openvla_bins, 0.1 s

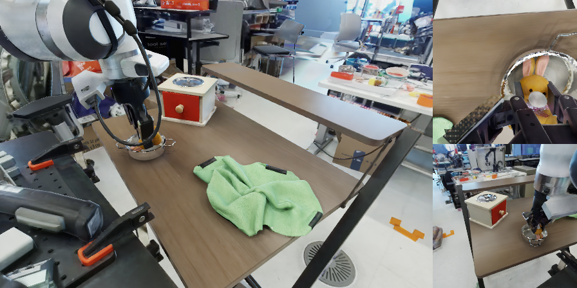R -174 -8 594, 6 82 57, -54 -45 71, 31. Camera 355, 4 -85 -53

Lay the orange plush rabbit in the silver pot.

128 129 129 127 127 130 0
